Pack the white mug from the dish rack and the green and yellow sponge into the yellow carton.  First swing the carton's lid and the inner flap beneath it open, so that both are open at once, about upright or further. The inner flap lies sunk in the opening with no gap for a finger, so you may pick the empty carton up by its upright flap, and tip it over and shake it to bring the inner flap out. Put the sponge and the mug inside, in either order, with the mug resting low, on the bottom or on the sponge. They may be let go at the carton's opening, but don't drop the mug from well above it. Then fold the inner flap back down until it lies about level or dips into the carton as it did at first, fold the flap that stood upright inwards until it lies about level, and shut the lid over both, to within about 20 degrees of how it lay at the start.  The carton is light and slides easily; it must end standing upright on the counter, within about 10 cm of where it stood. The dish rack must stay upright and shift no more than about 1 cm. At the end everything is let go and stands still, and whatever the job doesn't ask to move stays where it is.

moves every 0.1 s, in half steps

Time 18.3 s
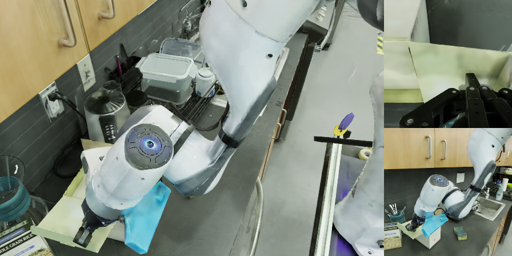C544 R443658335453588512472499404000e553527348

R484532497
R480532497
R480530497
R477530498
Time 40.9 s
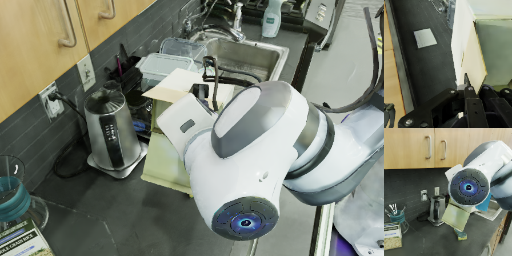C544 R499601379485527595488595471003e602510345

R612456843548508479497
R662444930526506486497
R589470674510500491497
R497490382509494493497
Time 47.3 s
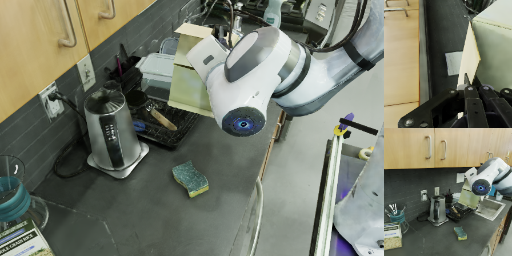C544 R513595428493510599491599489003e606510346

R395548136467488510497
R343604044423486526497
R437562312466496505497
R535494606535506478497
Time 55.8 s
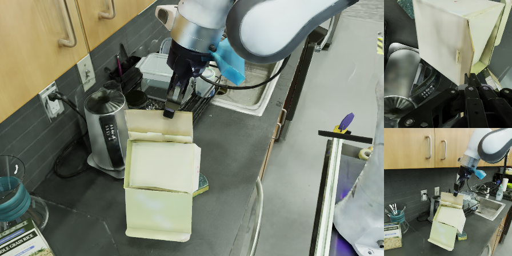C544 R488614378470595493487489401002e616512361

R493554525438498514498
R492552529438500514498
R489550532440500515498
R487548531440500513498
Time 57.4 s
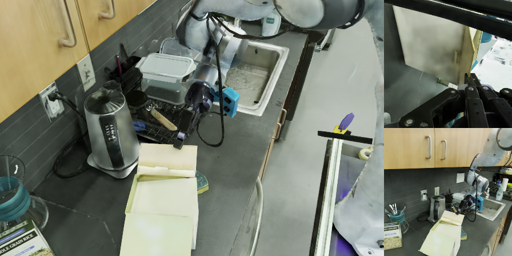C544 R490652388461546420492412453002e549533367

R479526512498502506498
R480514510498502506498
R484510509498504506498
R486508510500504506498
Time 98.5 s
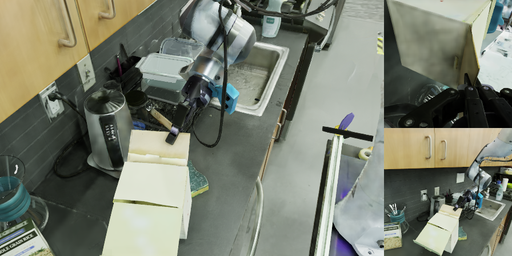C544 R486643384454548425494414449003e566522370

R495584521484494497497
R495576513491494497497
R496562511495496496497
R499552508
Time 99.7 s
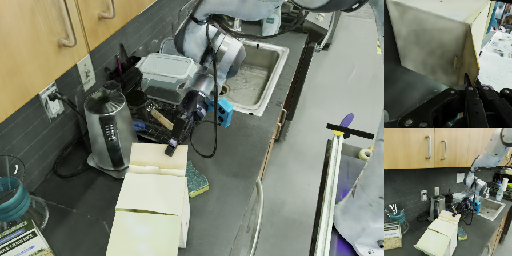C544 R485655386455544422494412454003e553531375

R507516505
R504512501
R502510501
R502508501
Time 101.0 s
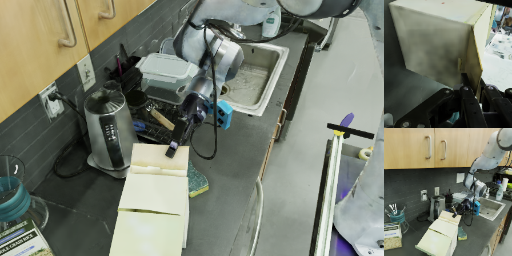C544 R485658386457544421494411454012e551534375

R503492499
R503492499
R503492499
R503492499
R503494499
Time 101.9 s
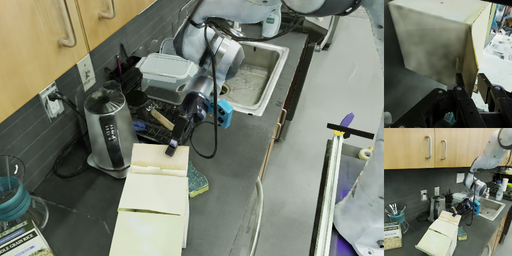C544 R485657386457544421495412453026e552533375

hold
hold
hold
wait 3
R502496507500500500506
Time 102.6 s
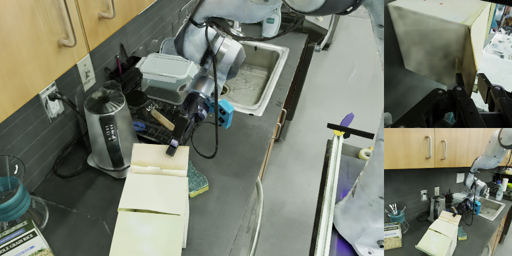C544 R486657386456544422494412454027e552533375

R506492513500500500506
R515480529500500500508
R525470545
R526462547503498499510
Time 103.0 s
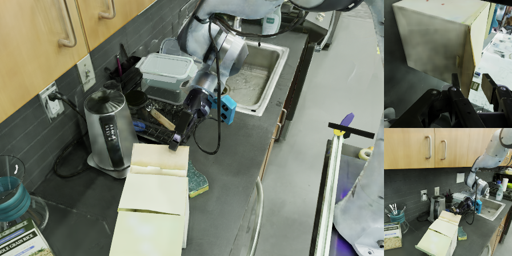C544 R488655390456545422494412453037e554531377

R523458544504496499506
R515458524514488503514
R508462507524482504508
R501466496535476504514
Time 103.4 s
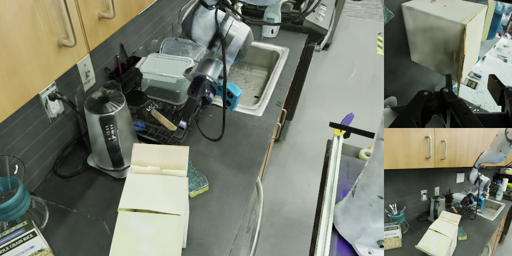C544 R491650395459550424497416446052e560527376

R500468487542472506508
R503468480546470508512
R507470475547470510506
R506478464551468512509
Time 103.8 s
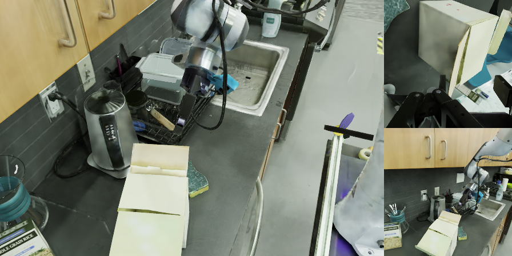C544 R489646394468567433508431428066e568521370

R505486455553468512505
R502496439555464511508
R499502430557462512500
R499506425557462512509
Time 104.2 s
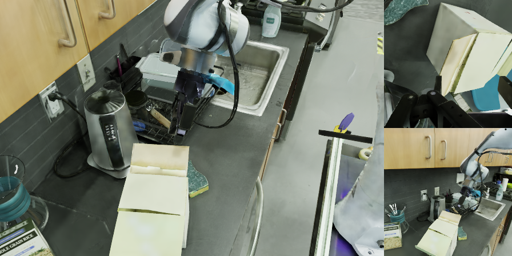C544 R488646387474583451525457413075e579515364

R497508425557462512500
R498508427558464510508
R498510427556464509505
R497510429556464509509
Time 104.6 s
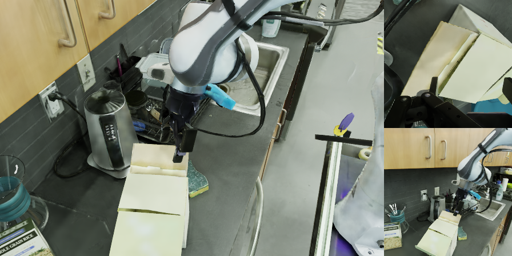C544 R486646377476594475544488411084e586512361

R497512429556466509500
R497516435554466504505
R498518440550464496500
R494518456542464483500
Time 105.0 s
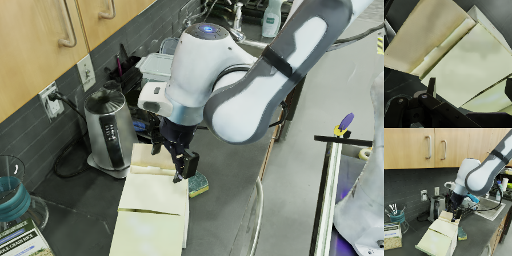C544 R484647366476597499561514422089e588512358

R490518475538466471500
R485520495534466457500
R475522506536466447500
R468526508536466441500
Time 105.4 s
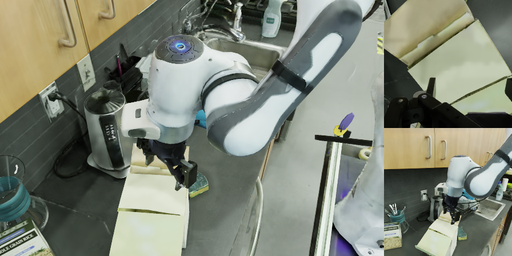C544 R483646361490599512576515437089e584512355

R462530506536464439500
R461534501537462437500
R461534501537462437500
R461532501535460436500
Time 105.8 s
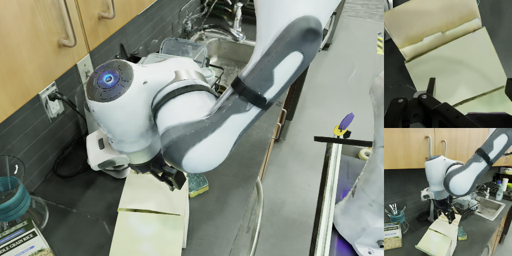C544 R480647360511595529589503455089e571517351

R460530501535460436500
R456526506535460436500
R452522511537462437500
R448518516537462437500
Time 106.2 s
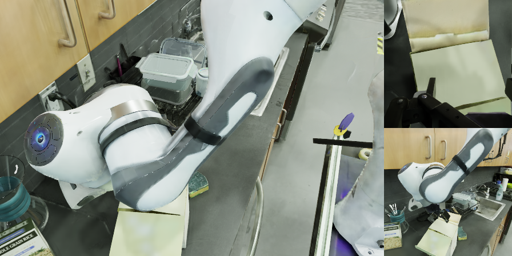C544 R475648360527584548595485473089e556526344

R447516519538462435500
R445514519538462435500
R443512516538464435500
R448518516534468440500
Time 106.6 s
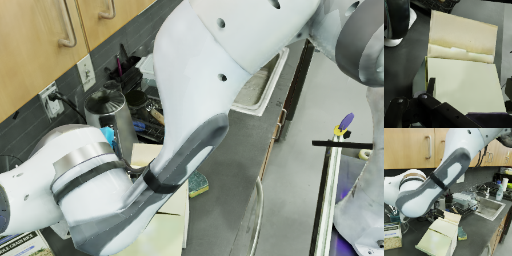C544 R468647362535565567592463488089e543539338

R455524514531472447500
R469538515523482459500
R482548515518490468500
R493544514512496477500
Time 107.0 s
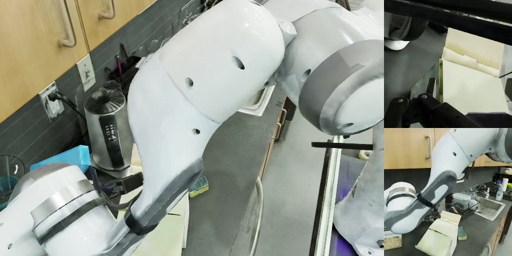C544 R463652364536553577587450493089e536550333

R498538512510498482500
R503524510507500486500
R506514508507502487500
R506508508507502487500
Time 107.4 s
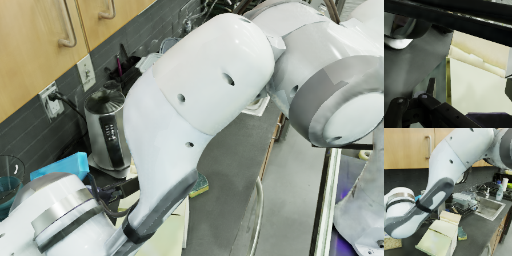C544 R462654364536552578586449494089e534553333

R506508506507502487500
R508508507507502487500
R510510508507502487500
R507512505506502489500
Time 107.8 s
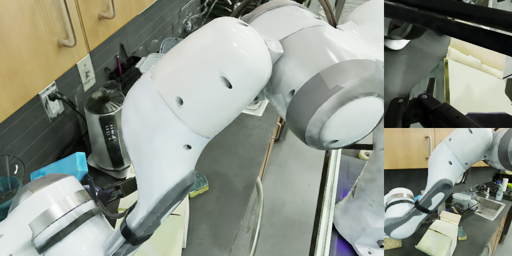C544 R462654365538549578584447492089e533555333

R503510503505502493500
R500504500
hold
R499494497
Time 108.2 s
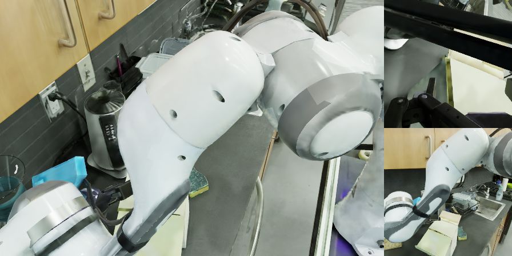C544 R462656366540547579583445491089e532558332

R501494496
R503496497
R504498499
R506500500
R506500502
R506500500
R506500500
R504500499
R506500500
R506500500
R504500499
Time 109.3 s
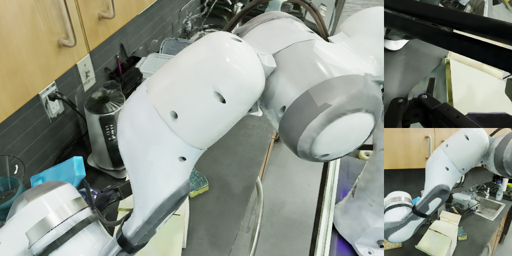C544 R462655365540547579583445491089e532558332

R504500499
hold
hold
hold
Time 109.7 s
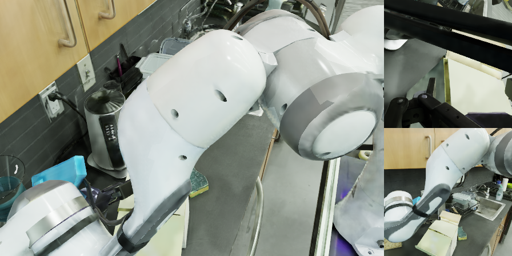C544 R463655365540547579583444491089e532557332

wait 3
R498504499
R501504498
R504504499
R509504499
R515504499
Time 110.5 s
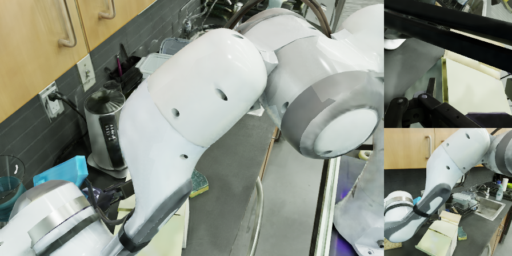C544 R464655365541547579582444491089e533556332

R518504498
R518504498
R515502499
R515502499
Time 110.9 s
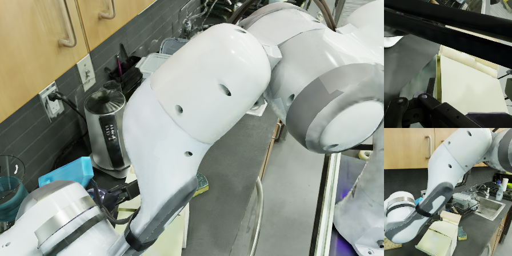C544 R467655365541546579582444491089e533555332

R511502500
R509502499
hold
hold
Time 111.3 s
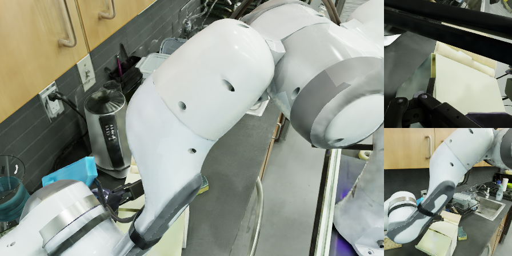C544 R468655365541546579582444491089e534553332

hold
R496504501
R496502501
hold
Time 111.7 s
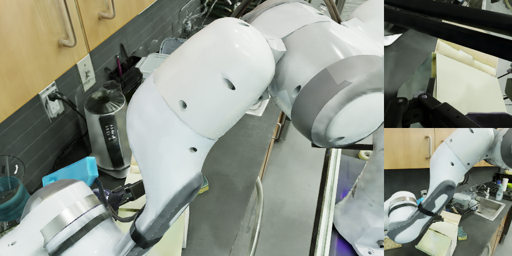C544 R468656365540547578583445491089e534553332

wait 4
R499498502
R501498503
R503494503
R506492502
R508488503
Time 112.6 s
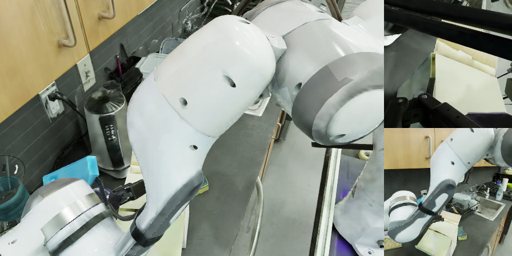C544 R469655365540548578583445491089e535552333

R509484503
R512480502
R514478503
R516474503
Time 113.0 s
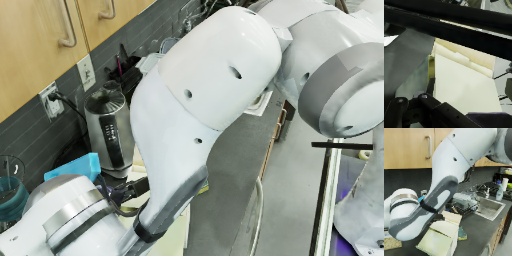C544 R470653365540548578583445491089e536550333

R516472502
R516468502
R518464502
R518464502
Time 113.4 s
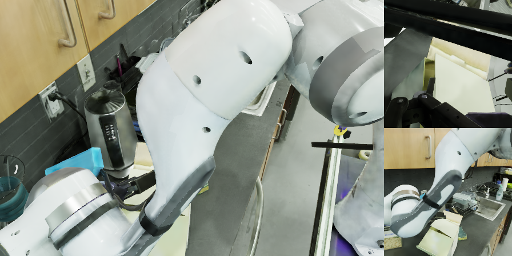C544 R472649365540549578583445491089e538546334

R520462503
R518468504
R516472503
R513480505
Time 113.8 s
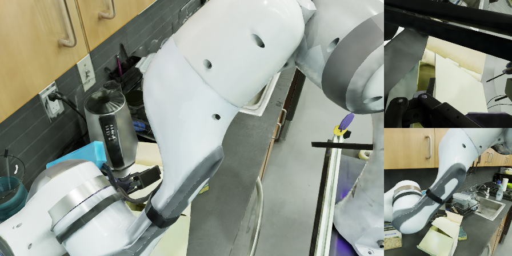C544 R473646365539549578584446492089e540543334

R509486505
R507490505506500496500
R505492504506500496500
R505492504
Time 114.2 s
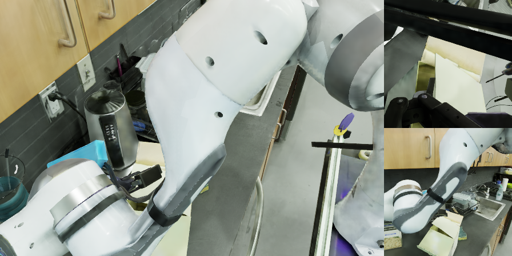C544 R474645365539549578584446492089e541542335

R505492504
R503492503
R502494501
hold
